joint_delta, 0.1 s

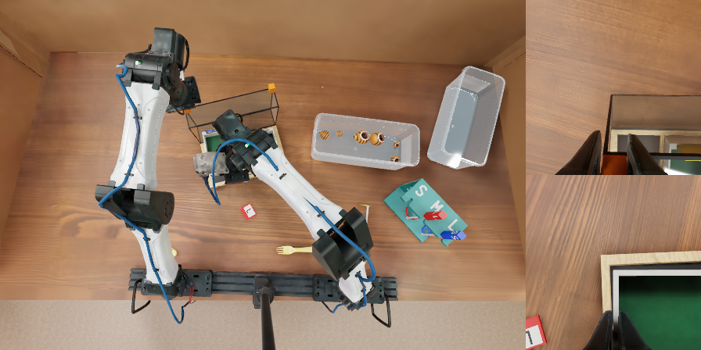R joints 43 124 109 -58 -25 -59, 312 124 133, -10 48 -87, 97 25 2, 3. L joints -6 131 138 -82 -6 -19, 491 231 188, 25 9 -96, 29 -96 -1, 16. Camera 156 9 862, 20 0 -98, 4 -100 0

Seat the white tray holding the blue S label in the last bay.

R504537490530487484497 L498503498494507504495
